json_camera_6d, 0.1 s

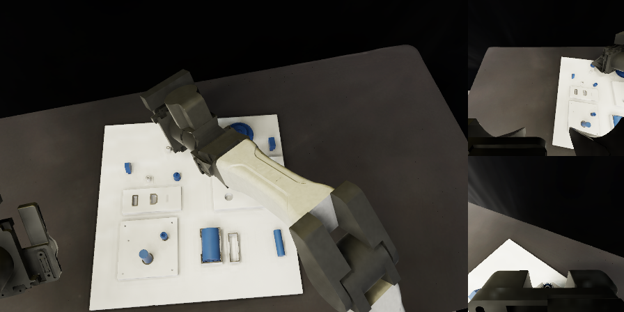R -128 -54 830, -53 -35 77, 78 -56 29, 12. L -288 137 542, -17 -30 94, 97 -21 11, 74. Camera 754, -1 -45 -89
{"right": {"position": [-0.128, -0.054, 0.830], "rotation": [-0.333, -0.753, -0.567, 0.779, -0.559, 0.285], "gripper": 0.012}, "left": {"position": [-0.288, 0.137, 0.542], "rotation": [-0.162, -0.931, -0.327, 0.971, -0.209, 0.114], "gripper": 0.074}}

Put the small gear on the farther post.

{"right": {"position": [-0.129, -0.051, 0.836], "rotation": [-0.322, -0.767, -0.555, 0.789, -0.541, 0.290], "gripper": 0.000}, "left": {"position": [-0.288, 0.137, 0.542], "rotation": [-0.162, -0.931, -0.327, 0.971, -0.209, 0.114], "gripper": 0.074}}
